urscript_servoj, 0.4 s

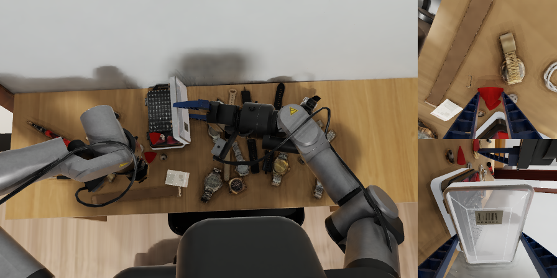R joints -36 -29 35 -67 59 -46 -99, 444 56 82, 24 94 -25, -1 26 97, 93. L joints -69 65 -78 -114 -104 -70 75, 319 187 35, -2 -1 -100, 79 61 -2, 32. Camera 132 8 1050, 23 -1 -97, -5 -100 0
servoj([-0.6333, -0.5057, 0.6175, -1.1732, 1.0295, -0.8033, -1.7196]) # right
rq_move(19) # right
servoj([-1.2013, 1.1385, -1.3607, -1.9941, -1.8152, -1.2214, 1.3070]) # left
rq_move(174) # left

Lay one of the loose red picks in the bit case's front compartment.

rq_move(46) # right
servoj([-1.2598, 1.1785, -1.3528, -2.0310, -1.7623, -1.2396, 1.3005]) # left
rq_move(179) # left
